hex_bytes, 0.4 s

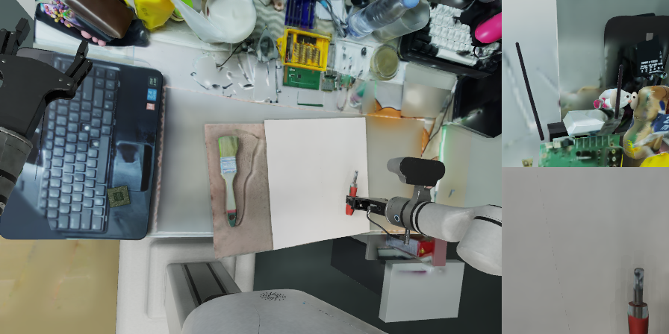R 476 661 -133, 1 100 -1, 100 -1 -9, 15. L -100 492 128, 28 40 87, 95 -2 -30, 63. Camera 712, 32 95 -7, 95 -32 0

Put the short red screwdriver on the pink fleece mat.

93027880580680070BFFF3E1920706900235615000
